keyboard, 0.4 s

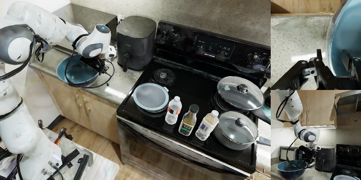R -232 762 824, -24 96 14, -85 -28 44, 40. Camera 853, 1 75 66, 100 -1 0

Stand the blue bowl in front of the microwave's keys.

> d6 r37 s17
